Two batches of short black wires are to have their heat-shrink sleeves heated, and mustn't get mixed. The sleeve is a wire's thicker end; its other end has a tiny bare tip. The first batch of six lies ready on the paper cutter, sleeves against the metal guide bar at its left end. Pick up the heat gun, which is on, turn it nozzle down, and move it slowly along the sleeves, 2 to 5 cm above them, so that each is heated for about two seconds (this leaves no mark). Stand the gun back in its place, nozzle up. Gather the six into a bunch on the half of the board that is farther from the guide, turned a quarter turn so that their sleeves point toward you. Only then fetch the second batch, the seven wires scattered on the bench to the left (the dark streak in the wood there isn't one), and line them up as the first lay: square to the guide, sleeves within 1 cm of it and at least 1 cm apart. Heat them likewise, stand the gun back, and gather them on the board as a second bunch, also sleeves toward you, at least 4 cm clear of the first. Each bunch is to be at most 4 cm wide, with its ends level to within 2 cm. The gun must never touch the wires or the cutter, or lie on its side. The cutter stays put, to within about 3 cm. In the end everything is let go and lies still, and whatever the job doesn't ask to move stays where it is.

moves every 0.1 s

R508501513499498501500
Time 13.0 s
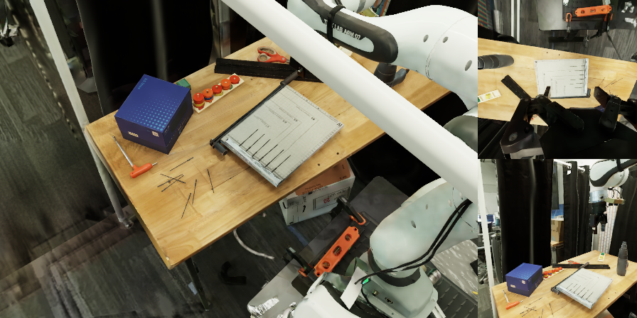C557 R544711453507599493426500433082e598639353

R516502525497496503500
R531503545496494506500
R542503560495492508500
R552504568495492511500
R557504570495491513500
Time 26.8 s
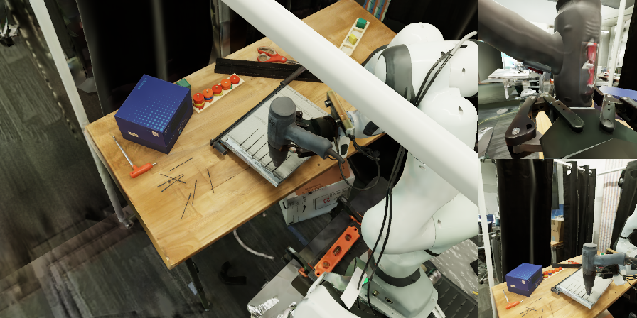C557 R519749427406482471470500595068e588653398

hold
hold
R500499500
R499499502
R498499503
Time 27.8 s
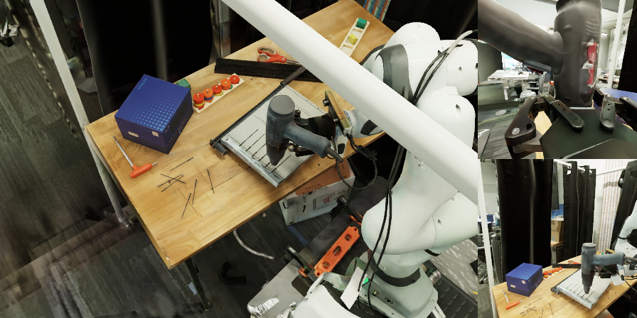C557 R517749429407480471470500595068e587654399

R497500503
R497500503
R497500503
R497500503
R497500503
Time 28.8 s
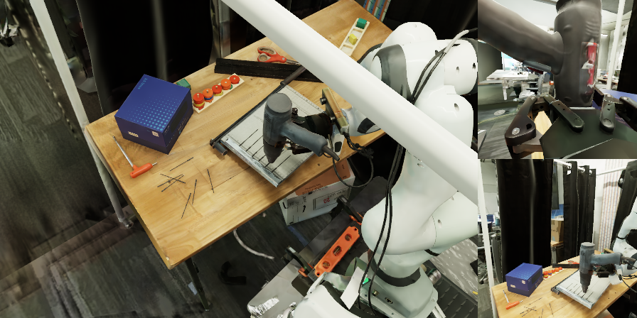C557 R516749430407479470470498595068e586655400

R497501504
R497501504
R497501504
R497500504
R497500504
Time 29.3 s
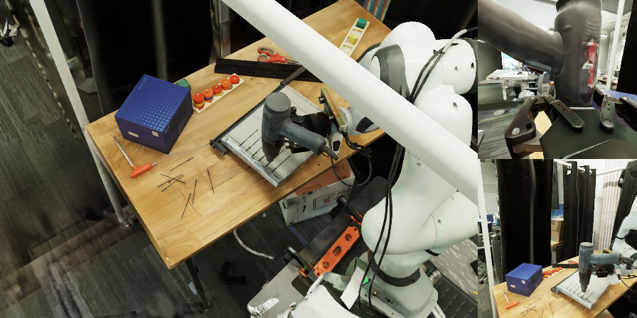C557 R515749431407479470470498595068e586655400

R497500504
R497500504
R497500504498500498490
R496501504498500498490
R496501504498499498490
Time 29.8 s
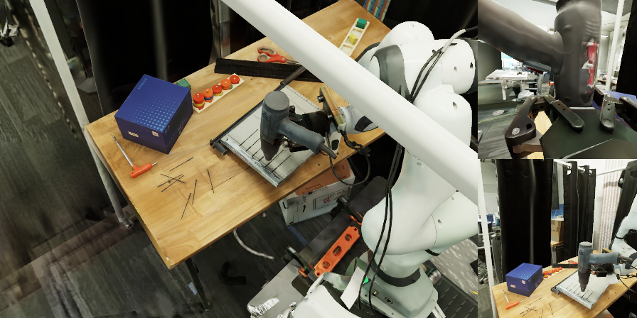C557 R514748432407479470470498595068e586656401

R496501504498499497490
R496501504498499497490
R497501505498500497490
R497502505498500497490
R497502505498500497490
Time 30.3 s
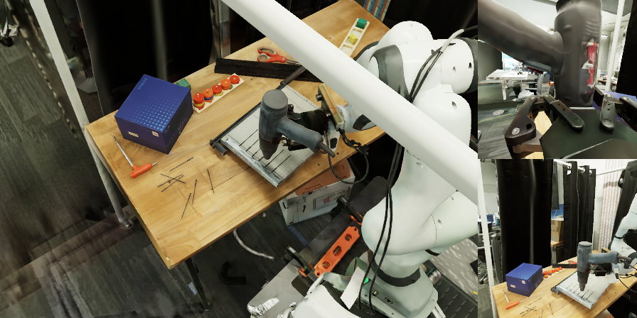C557 R513748433407479470470497595068e585656401

R496502505498500497490
R496503505498500497490
R496503504498500497490
R496503504498500497490
R496503505498500497490
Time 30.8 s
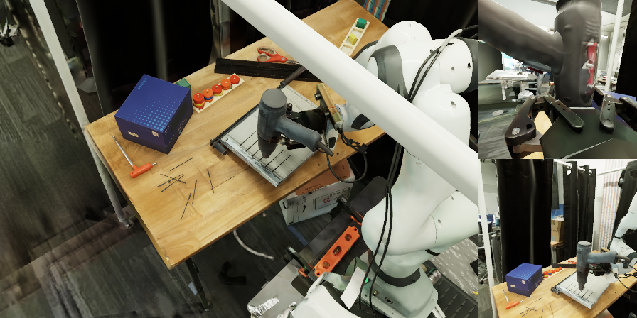C557 R512748434407479470470497595068e585656401

R496503505498500497490
R496503505498500497490
R496503505498500497490
R496503505498500497490
R496503505497500497490
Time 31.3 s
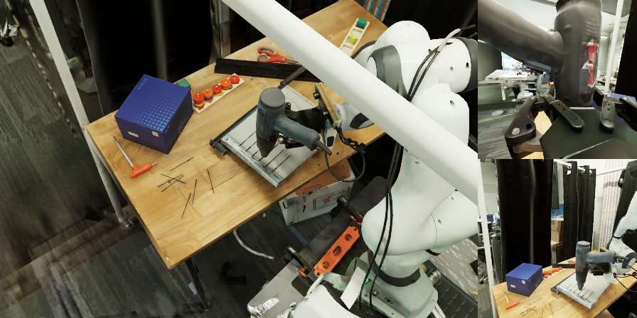C557 R511748435407478470470497595068e585657402

R496503505497500497490
R496503505498500496490
R496502505498500496490
R496502505498500496490
R496503506498500496490
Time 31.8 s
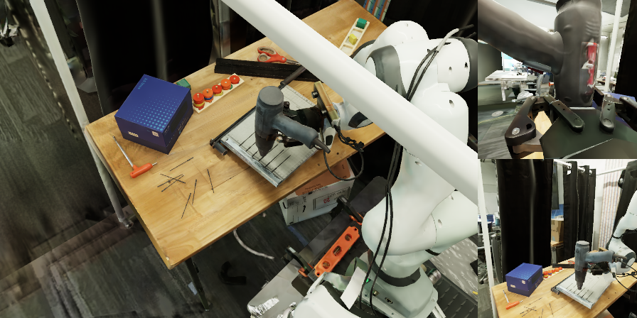C557 R510748436407478470470498595068e584657402

R495503505498500496490
R495504505498500496490
R495504505498500496490
R496505506498500496490
R496505506498500496490
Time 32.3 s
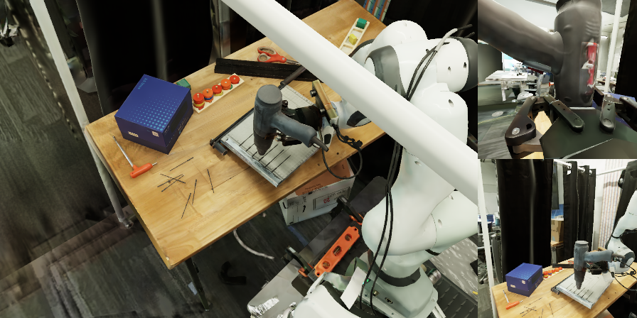C557 R509748437407478470470498595068e584657402

R496505506498500496490
R495504506499500496490
R495504506499500496490
R495504506498500496490
R495504506498500496490
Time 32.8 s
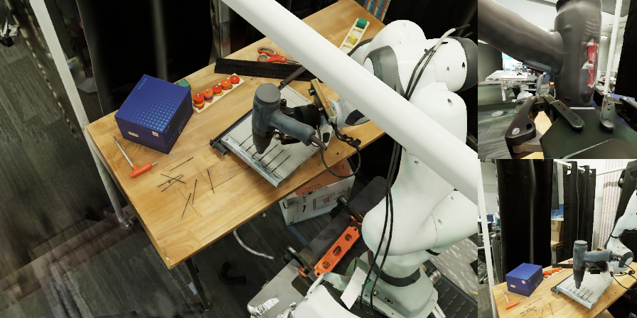C557 R508748438407478470469498595068e584658403

R496504506498500496490
R496505506498500496490
R496505505498501496490
R497505504498501496490
R497504503498500496490
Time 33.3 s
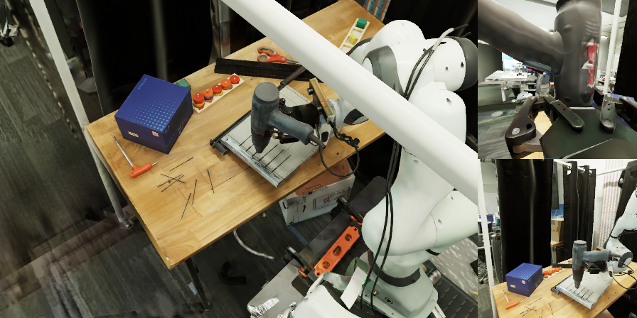C557 R508748438407478470470498595068e583658403

R498504503499500496490
R498504503499500496490
R499503502499500497490
R499501501
hold
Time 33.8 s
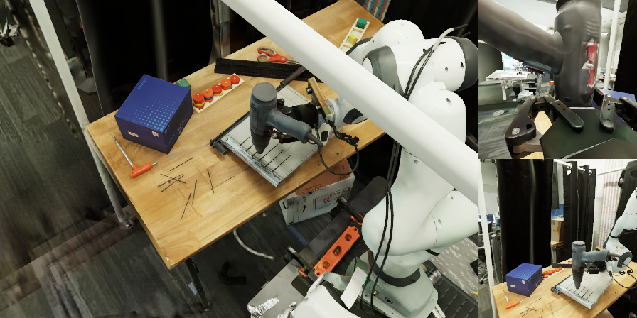C557 R507749439407480470469500595068e583658403

hold
R500498500
R500498500
R499498501
R498498502
R498498502
R497498503
R497499503
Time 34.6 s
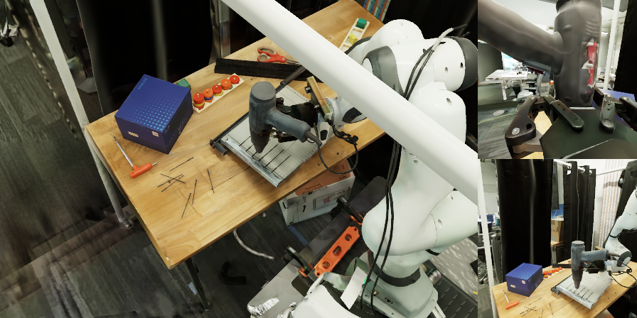C557 R506749440407480470469500595068e583658403

R497499503
R497500502
R497500502
R497500503
R497501503
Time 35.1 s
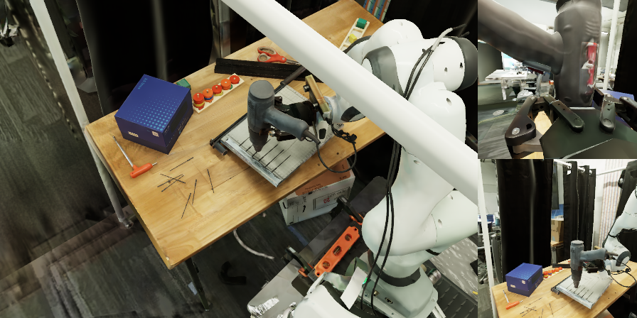C557 R505749441407480470469500595068e583658403

R497501503
R497501503
R497501503
R497502504
R497502504
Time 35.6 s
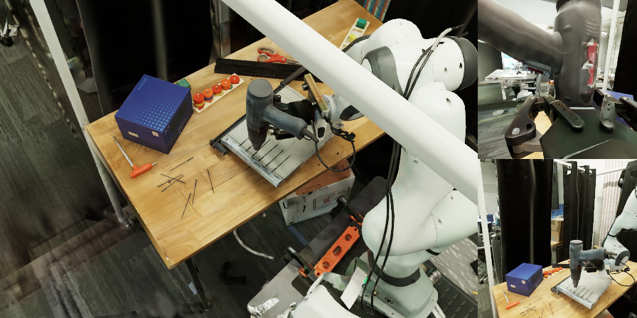C557 R505748442407481470469500595068e583658403

R497503504
R497503504
R497503504
R496504504
R496504504
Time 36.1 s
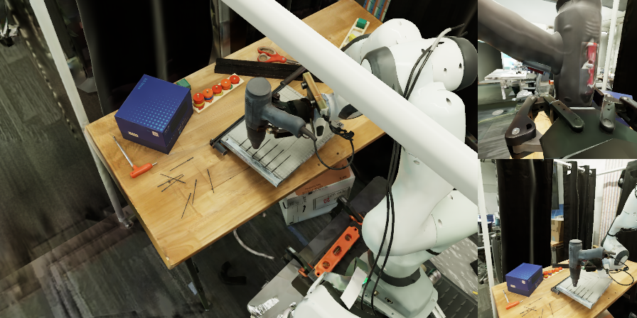C557 R504748443407481470470500595068e582658403

R496504504
R497505504
R497505504
R497505505
R496505505
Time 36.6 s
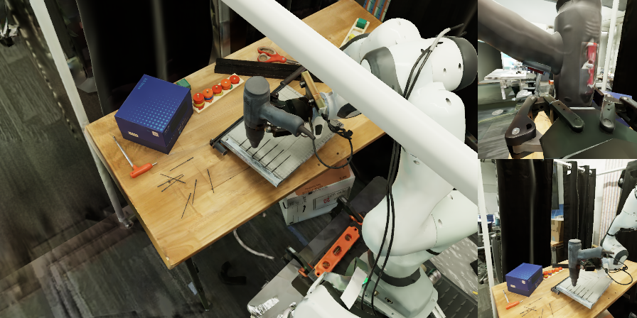C557 R503747443406481470470500595068e582658403

R496506505
R496506505
R496506505
R497506505
R497506505
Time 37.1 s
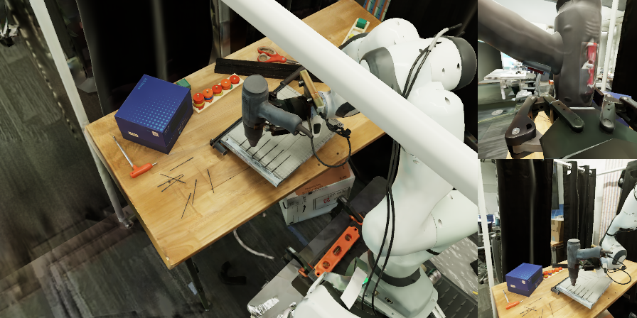C557 R502747444407481470469500595068e582659404

R497506505
R496505505
R496505505
R496506505
R496506505
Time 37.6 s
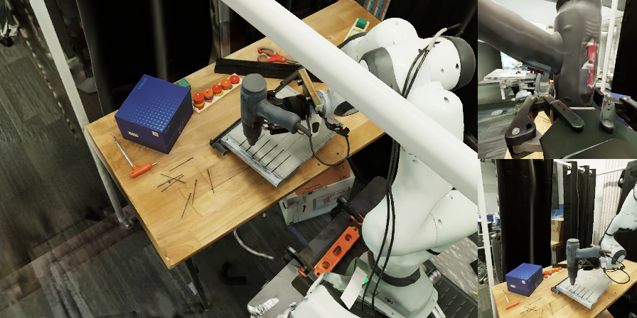C557 R501747445407481470469500595068e581659404

R496506505
R496506505
R496506505
R497506505
R497506505
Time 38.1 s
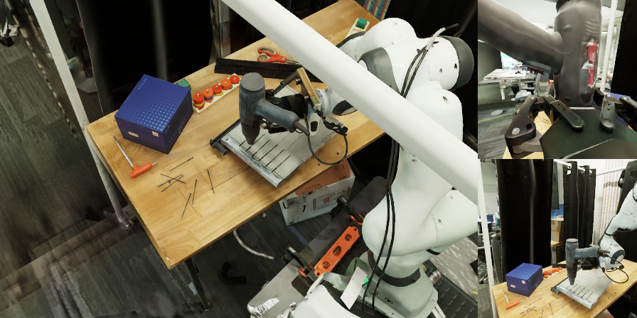C557 R500747446407481470469500595068e581660405

R497506505
R496506505
R496506505
R496506505
R496506505
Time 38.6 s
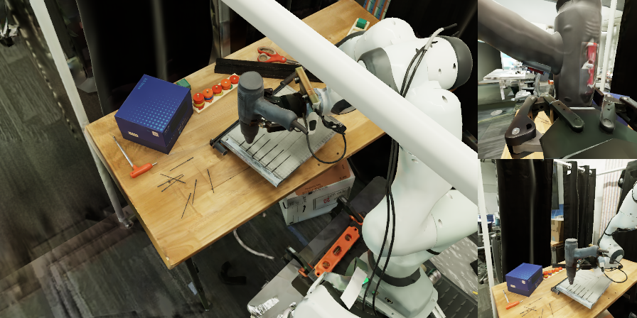C557 R499747447407481470469500595068e581660405

R496506505
R496506505
R496506505
R496506505
R497506505
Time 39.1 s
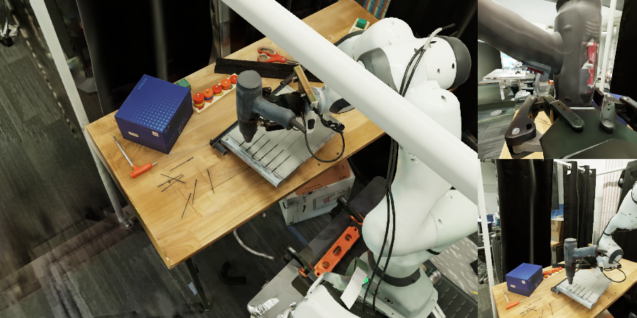C557 R498747448407481470469500595068e580660405

R497506505
R497507505
R496507505
R496507505
R496506505
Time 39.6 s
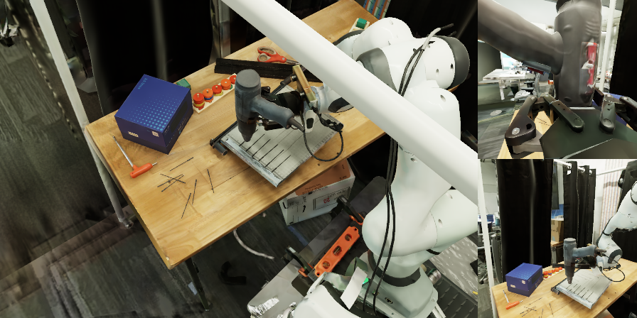C557 R497747449407481470469500595068e580661406

R496506505
R496506506
R496506506
R496506505
R497507504
